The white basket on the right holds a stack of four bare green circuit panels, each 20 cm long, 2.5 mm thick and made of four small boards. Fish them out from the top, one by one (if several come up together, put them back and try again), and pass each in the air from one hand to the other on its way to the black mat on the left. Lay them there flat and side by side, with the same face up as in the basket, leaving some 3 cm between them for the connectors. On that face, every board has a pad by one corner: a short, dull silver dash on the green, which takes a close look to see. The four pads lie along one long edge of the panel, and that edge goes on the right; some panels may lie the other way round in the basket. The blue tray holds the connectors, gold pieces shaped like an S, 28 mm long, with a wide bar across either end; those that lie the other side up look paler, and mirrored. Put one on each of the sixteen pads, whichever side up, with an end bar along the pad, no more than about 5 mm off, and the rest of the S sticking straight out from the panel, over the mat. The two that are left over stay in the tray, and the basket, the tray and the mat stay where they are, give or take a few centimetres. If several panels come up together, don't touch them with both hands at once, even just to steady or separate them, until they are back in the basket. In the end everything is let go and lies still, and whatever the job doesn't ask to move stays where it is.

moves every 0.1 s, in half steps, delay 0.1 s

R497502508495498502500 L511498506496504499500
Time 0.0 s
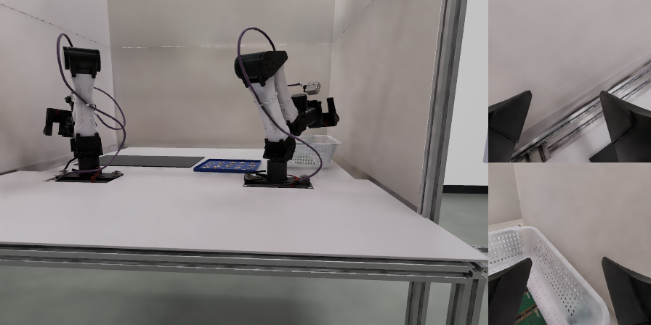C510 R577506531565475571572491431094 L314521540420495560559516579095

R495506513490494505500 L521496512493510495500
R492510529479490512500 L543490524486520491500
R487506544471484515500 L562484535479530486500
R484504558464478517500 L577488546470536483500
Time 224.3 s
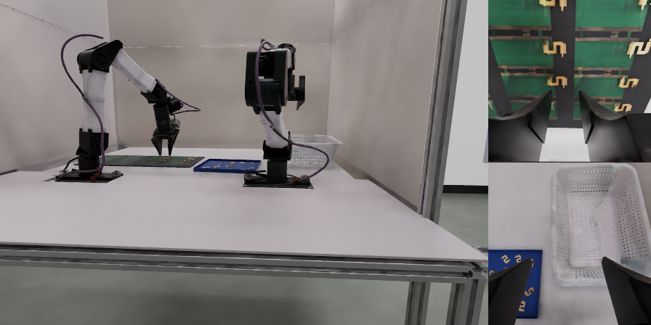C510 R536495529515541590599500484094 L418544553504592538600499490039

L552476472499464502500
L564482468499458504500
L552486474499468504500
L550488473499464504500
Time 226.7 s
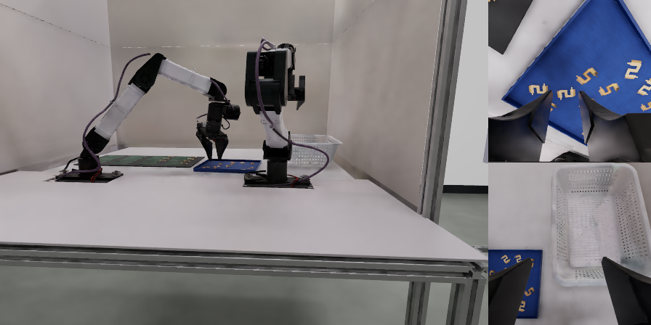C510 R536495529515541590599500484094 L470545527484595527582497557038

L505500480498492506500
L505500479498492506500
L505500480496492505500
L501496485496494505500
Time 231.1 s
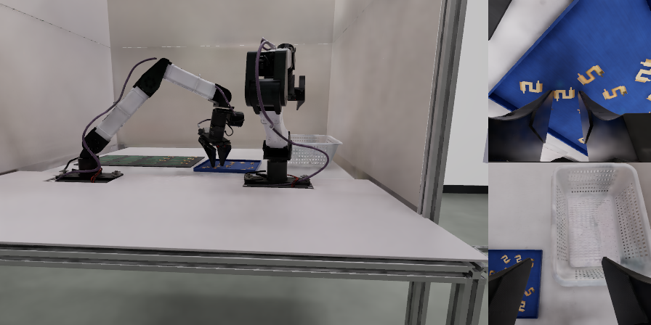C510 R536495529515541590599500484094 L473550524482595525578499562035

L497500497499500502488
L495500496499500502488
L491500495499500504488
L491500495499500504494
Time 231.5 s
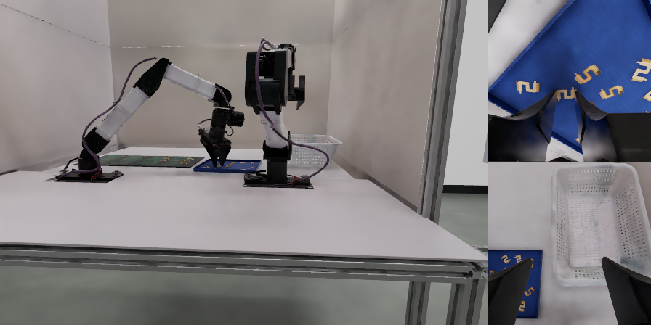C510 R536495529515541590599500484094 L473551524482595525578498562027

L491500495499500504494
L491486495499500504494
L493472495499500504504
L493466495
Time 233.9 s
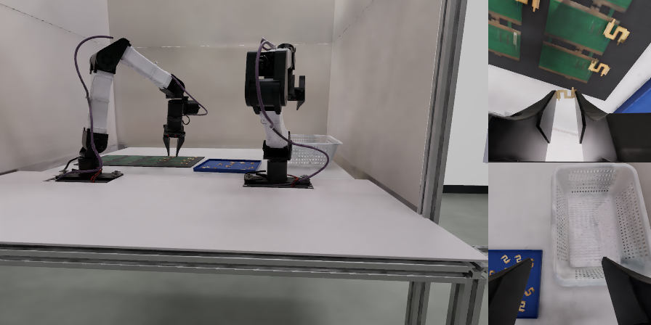C510 R536495529515541590599500484094 L427542533488597523598508519027

L460486560514540484500
L473490558516536484500
L484492556516532484500
L490492554516528484500
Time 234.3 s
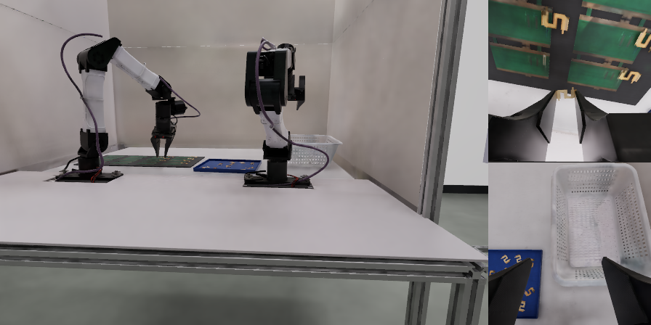C510 R536495529515541590599500484094 L416544536493597522600506505027

L497486552519522483500
L504480550519518483500
L509480548519514483500
L511482548518512485500
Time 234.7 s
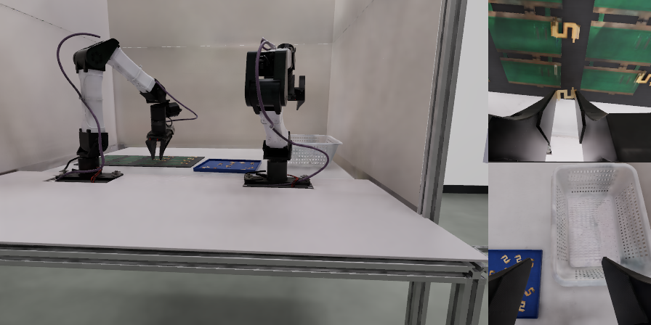C510 R536495529515541590599500484094 L412546537496598522600505495027

L507484545517510487500
L506486544519508488500
L505486546519508488500
L509482546520506486500
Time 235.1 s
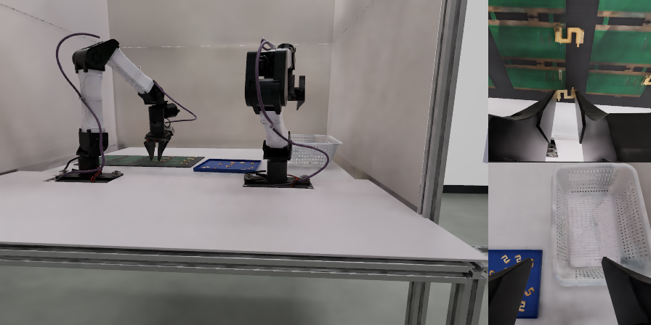C510 R536495529515541590599500484094 L410548538497598521600505492027

L514478545520506486500
L518474545520504486500
L519474543520502486500
L519474543519502488500
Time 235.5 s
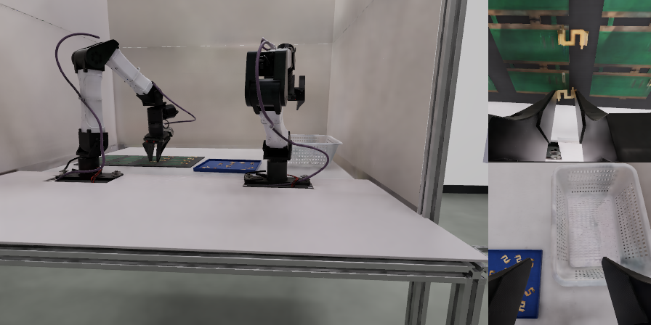C510 R536495529515541590599500484094 L409549539498598522599504489027

L519474543517500487500
L516476538517500489500
L515480531512500491500
L514484522508500494500
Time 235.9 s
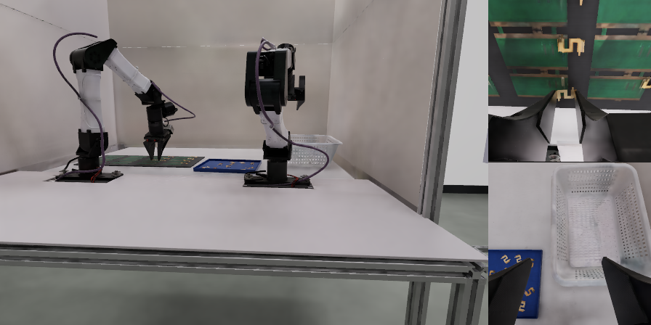C510 R536495529515541590599500484094 L410547541501596526599502490027

L510488514506500496500
L507492511
L504496506
hold
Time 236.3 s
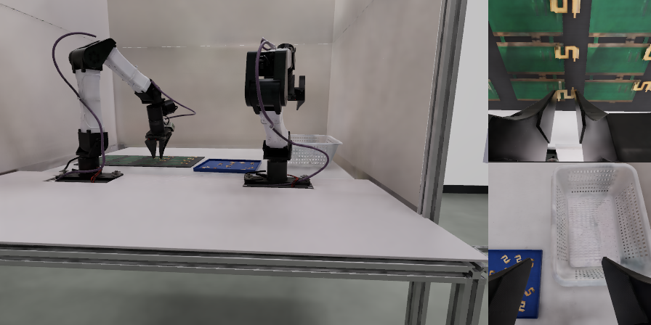C510 R536495529515541590599500484094 L411546544503596529599500489027

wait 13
L499504497
L499506497
L499512497
L499518496
L499524496
L499528496
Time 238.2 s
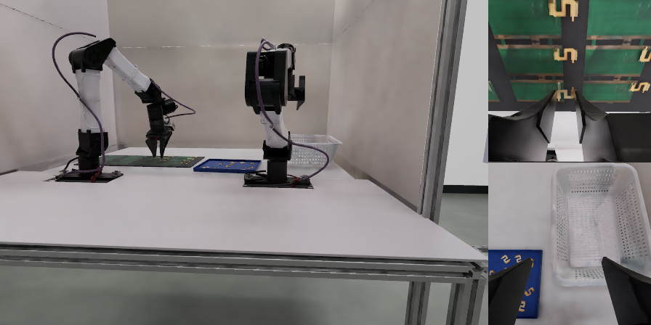C510 R536495529515541590599500484094 L411546544504595530599499489027

L498532493
L497532490
L495530490
L495528490494500504500
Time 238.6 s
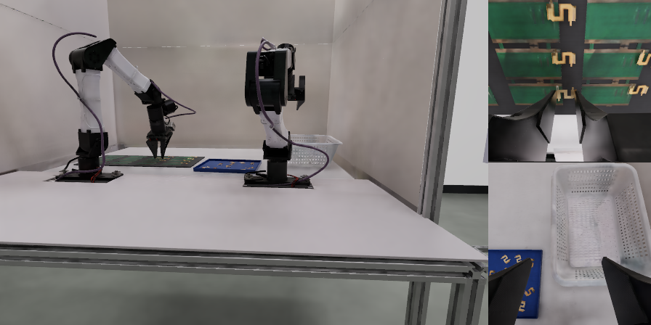C510 R536495529515541590599500484094 L412546545505595532599498489027

L494526487494500504500
L496524488494500504500
L496522488
L495520490
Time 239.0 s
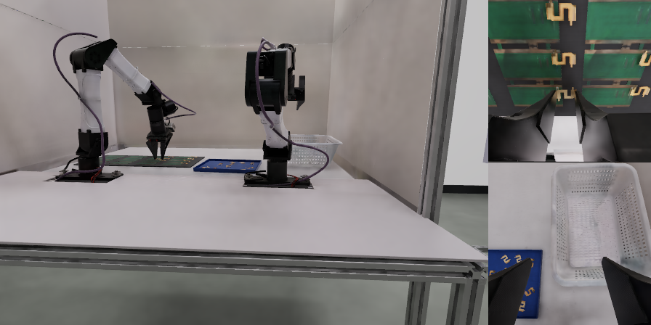C510 R536495529515541590599500484094 L412548545505595531599499489027

L496514492
L499506497
hold
hold
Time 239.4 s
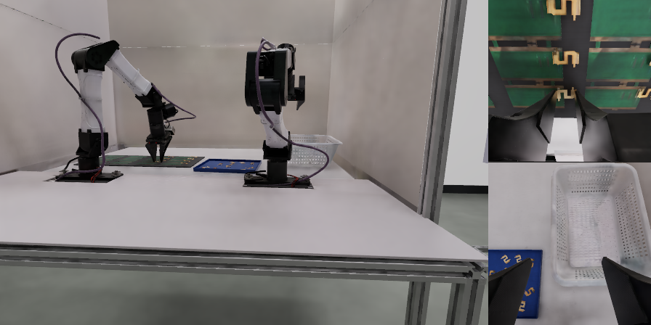C510 R536495529515541590599500484094 L411550544503596529599500489027

hold
hold
L500500500500500500518
L500500500500500500518
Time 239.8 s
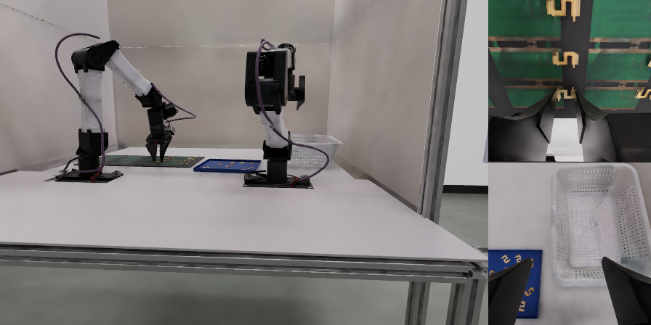C510 R536495529515541590599500484094 L411550544503596529599500490028

L500500500500500500515
hold
hold
hold
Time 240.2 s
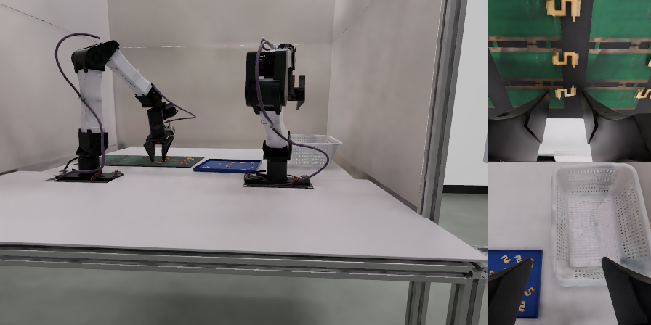C510 R536495529515541590599500484094 L411550544503596529599500490044

hold
L500486500
L500472500
L500466500
L502462501
L508450507503502497500
L514440509506504496500
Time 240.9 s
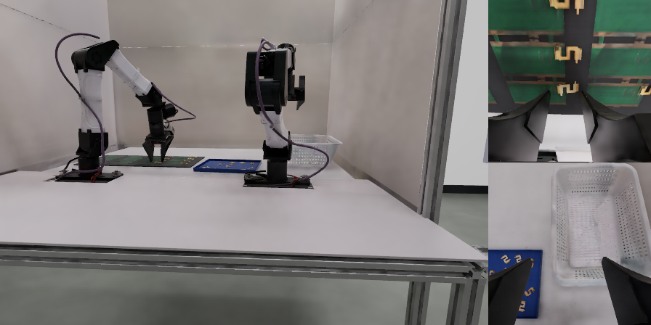C510 R536495529515541590599500484094 L410549542502596527599501490044

L543438509508514494494
L571442508510524495494
L566454506508524496495
L572468506505526498500
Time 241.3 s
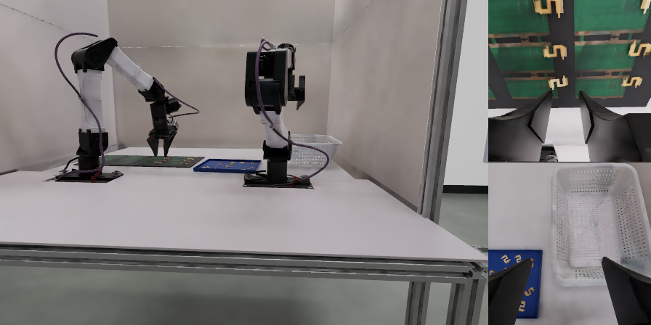C510 R536495529515541590599500484094 L416543543505595529599499484039

L571482504503528499500
L583486504504534501500
L599482503506540500500
L602480506507542498500
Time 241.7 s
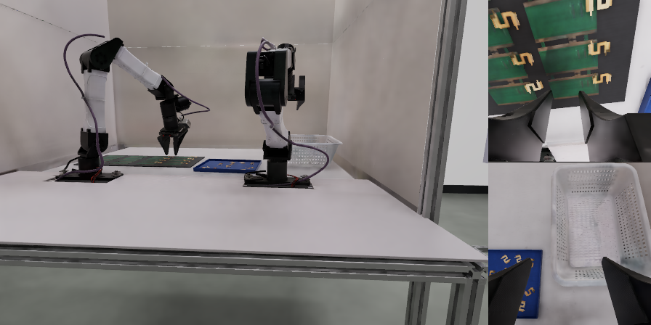C510 R536495529515541590599500484094 L427542543509595529596499472038

L599480509508540496500
L597482507508540496500
L600482506508542496500
L604480507508542496500
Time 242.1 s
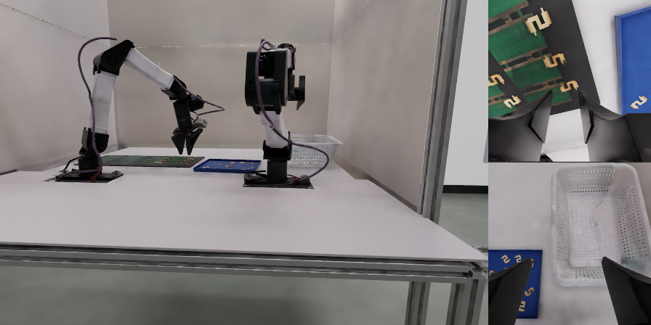C510 R536495529515541590599500484094 L441542543515595529589500455038

L605482508508542494500
L604482505506544494500
L599484503506544496500
L601486502506544496500
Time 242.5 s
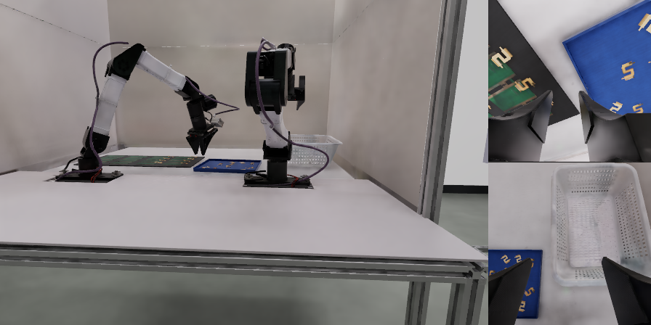C510 R536495529515541590599500484094 L456542544522594528580499440038

L602488500506544496500
L599490497504544495500
L591494496503542497500
L580496496503538497500
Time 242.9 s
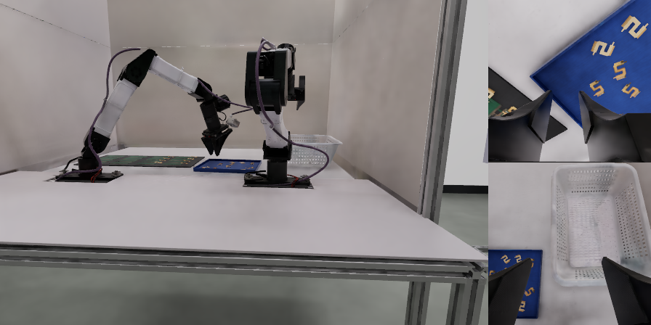C510 R536495529515541590599500484094 L471543544529593525567499426038

L567498496503534497500
L554496496503530497500
L548494496503526497500
L537488496503520497500
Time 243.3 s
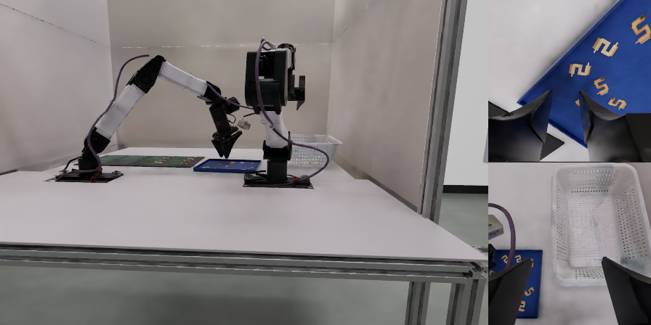C510 R536495529515541590599500484094 L480546544532592521557499418038

L533488497503518497500
L529488495501516498500
L531490496501516496500
L531490496501516496500
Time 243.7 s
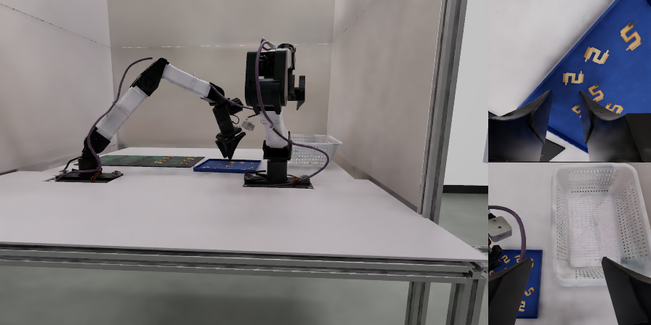C510 R536495529515541590599500484094 L483546545533592520553499415038

L529492495501516496500
L531490496501516496500
L527488497501512496500
L518486496501510496500
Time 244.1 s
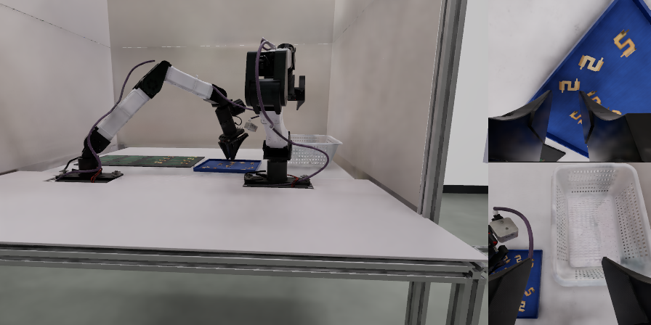C510 R536495529515541590599500484094 L486548545534592519550499413038

L513484494501510496500
L512482496501508496500
L512482496501508496500
L512482496501508496500
L512482496501508496500
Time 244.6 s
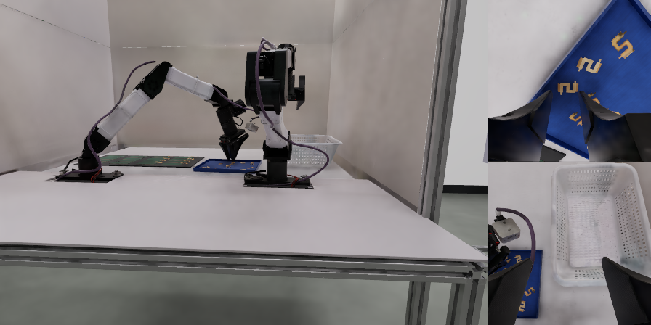C510 R536495529515541590599500484094 L487548544535592518548499413038

L511484498503506497500
L506490500
L502496501
hold
